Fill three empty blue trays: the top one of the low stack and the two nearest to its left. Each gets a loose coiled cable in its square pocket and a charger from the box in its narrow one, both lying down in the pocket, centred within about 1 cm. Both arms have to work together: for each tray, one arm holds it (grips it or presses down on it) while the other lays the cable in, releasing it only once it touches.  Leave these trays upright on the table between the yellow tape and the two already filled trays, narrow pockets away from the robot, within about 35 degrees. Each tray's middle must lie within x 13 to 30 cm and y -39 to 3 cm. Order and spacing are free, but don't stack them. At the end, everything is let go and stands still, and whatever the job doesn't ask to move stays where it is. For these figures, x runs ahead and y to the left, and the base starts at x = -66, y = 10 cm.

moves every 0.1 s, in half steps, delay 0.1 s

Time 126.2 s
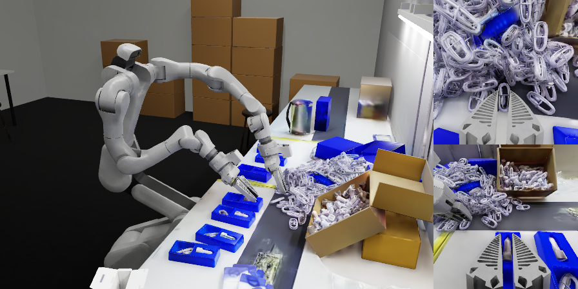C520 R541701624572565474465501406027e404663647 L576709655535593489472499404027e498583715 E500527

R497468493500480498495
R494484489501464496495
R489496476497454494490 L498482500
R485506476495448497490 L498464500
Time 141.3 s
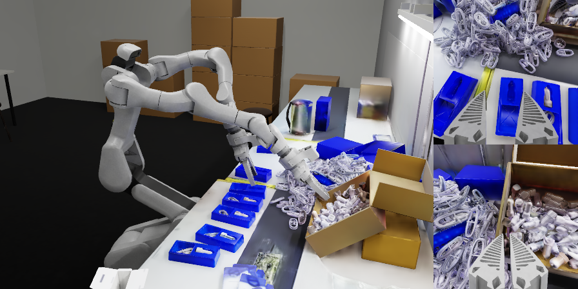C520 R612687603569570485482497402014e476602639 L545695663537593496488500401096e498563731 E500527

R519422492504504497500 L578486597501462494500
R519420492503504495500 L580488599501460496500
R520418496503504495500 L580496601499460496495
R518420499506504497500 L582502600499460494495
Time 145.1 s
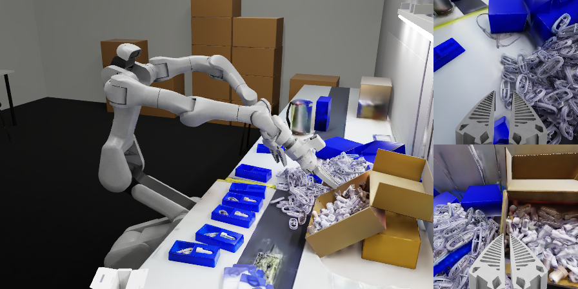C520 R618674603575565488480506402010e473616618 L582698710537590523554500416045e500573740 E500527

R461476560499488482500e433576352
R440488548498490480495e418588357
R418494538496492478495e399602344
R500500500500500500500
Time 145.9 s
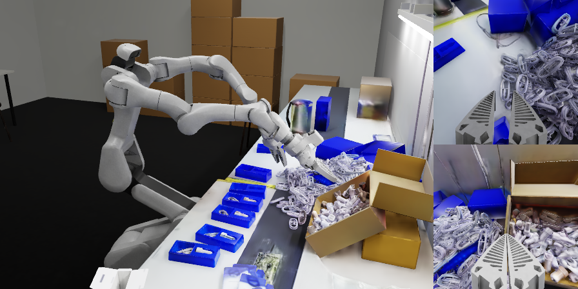C520 R618671605576564490481507402000e472618614 L582698710537590523554500416045e500573740 E500527

R498508502
R510502486
R521494470
R533470457
R534456455
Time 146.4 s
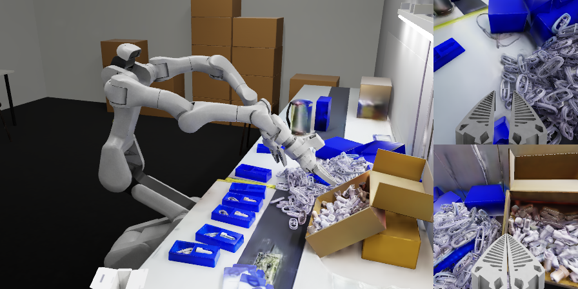C520 R619674602575566490482506402000e473612611 L582698710537590523554500416045e500573740 E500527

R536464467e518404458
R534468477500500490500
R523468483498500490500e503484493
R512480490e501508504
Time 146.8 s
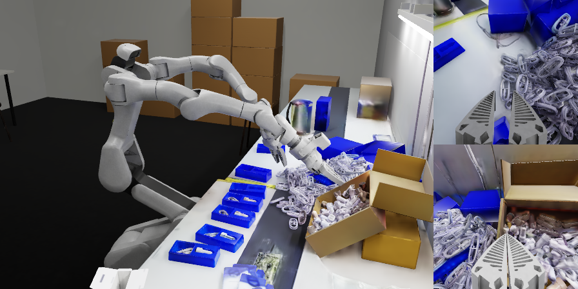C520 R625668597578562490482507402000e475600605 L582698710537590523554500416045e500573740 E500527

hold
R500510508
R501506504e503494504
hold
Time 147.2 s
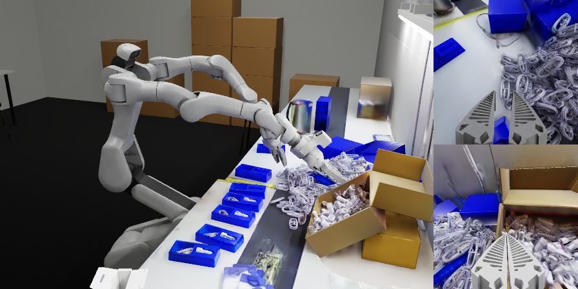C520 R624670598577563490482507402000e475601605 L582698710537590523554500416045e500573740 E500527

R506492497
R506492497
R504496497
hold
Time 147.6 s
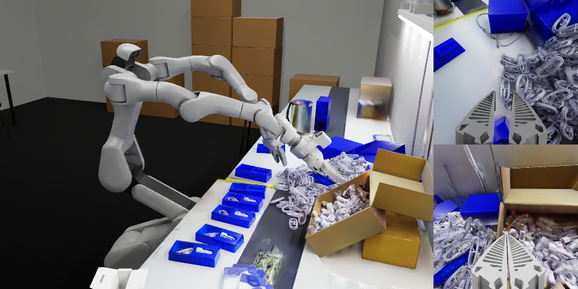C520 R624670598578562490482507402000e475601605 L582698710537590523554500416045e500573740 E500527

R504496497
hold
hold
hold
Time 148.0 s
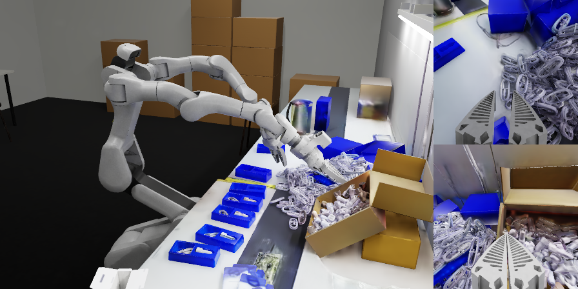C520 R625669597578562490482507402000e475600605 L582698710537590523554500416045e500573740 E500527

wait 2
R506502499
R506502497500500498500
R506498497
hold
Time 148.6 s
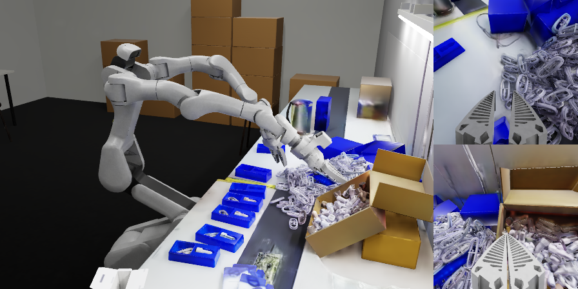C520 R625669597578561490482507402000e475599604 L582698710537590523554500416045e500573740 E500527

hold
hold
R479524506502500510500
R457544510504498520500
R459542510503498518500
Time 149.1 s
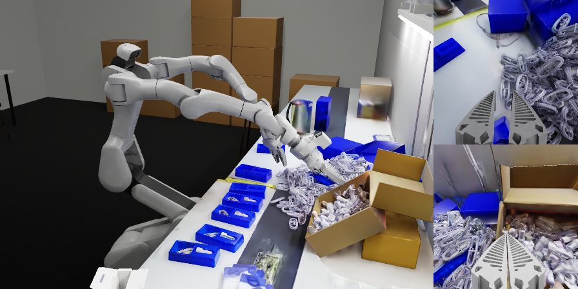C520 R621673598575566491482506402000e475597604 L582698710537590523554500416045e500573740 E500527

R455534511503498518500
R446532514502498522500e503480493
R463516509501500516500e500502498
R462506493502502510500
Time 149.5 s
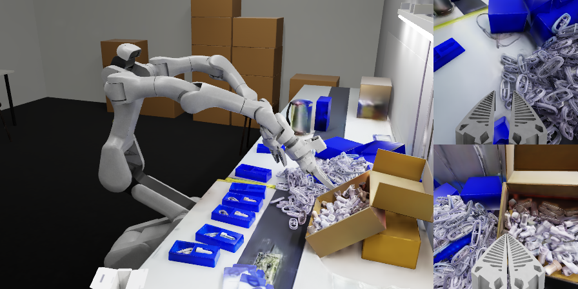C520 R614677601567574493483505402000e475591602 L582698710537590523554500416045e500573740 E500527

R455508498501500508500
R460492504501500506500
R474484501
R478490502e488480468
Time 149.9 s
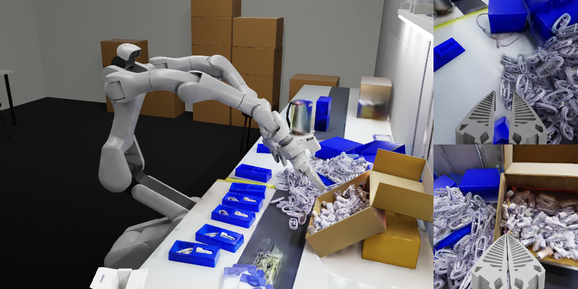C520 R605679602563577493484504401000e473581596 L582698710537590523554500416045e500573740 E500527

R482492501e485490466
R482498491
R487498496
R493494503
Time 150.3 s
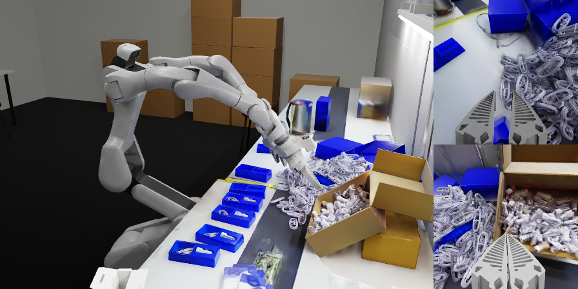C520 R601678601563577493483505402000e471578592 L582698710537590523554500416045e500573740 E500527

R492494501
R492496501
R492496500e493498483
R494498499e495504485
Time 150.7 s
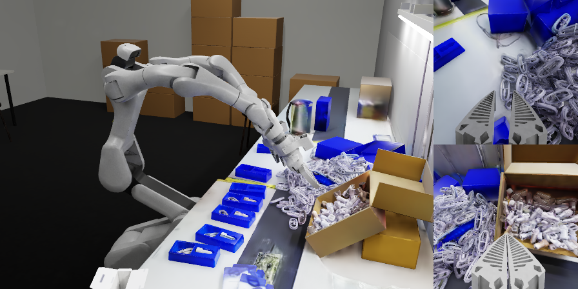C520 R600677602563577493483505401000e470576590 L582698710537590523554500416045e500573740 E500527

R495502497
R498506500
R500506502
R498506502
